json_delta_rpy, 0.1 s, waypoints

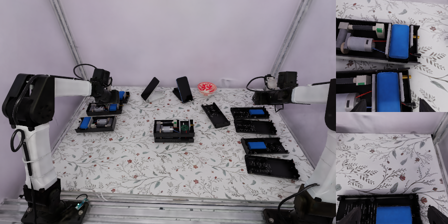R 523 -437 108, 77 2 -64, 3 -100 1, 81. L 523 339 84, 66 3 -75, 7 -100 2, 63. Camera -186 2 643, 74 4 -67, 4 -100 -1

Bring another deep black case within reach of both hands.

{"right": {"position": {"x": 0.5, "y": -0.1, "z": 0.6}, "rotation": {"roll": -0.1, "pitch": 0.0, "yaw": -0.1}, "grip": 0.85}, "left": {"position": {"x": 11.6, "y": 8.3, "z": 2.3}, "rotation": {"roll": 0.3, "pitch": -2.5, "yaw": 2.5}, "grip": 0.66}}
